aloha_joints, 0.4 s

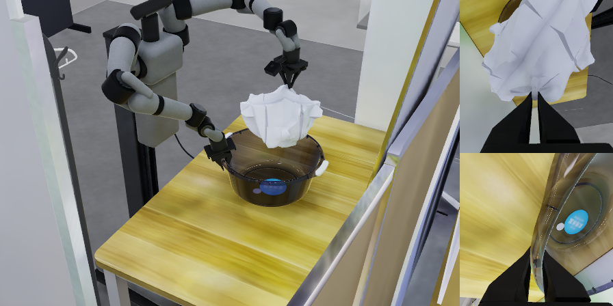R joints -74 49 -97 -119 -18 17 -45, 339 -61 128, 14 16 -98, 64 74 21, 15. L joints -92 47 -65 -96 5 29 -93, 470 136 404, 0 0 -100, -98 21 0, 9. Camera 1215 -1346 1250, -46 69 -56, 83 55 0
[-1.600, 0.814, -1.130, -1.677, 0.090, 0.515, -1.616, 0.10, -1.295, 0.855, -1.693, -2.073, -0.319, 0.289, -0.791, 0.17]

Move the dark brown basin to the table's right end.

[-1.600, 0.814, -1.130, -1.677, 0.090, 0.515, -1.616, 0.00, -1.351, 0.899, -1.671, -2.124, -0.281, 0.271, -0.833, 0.00]
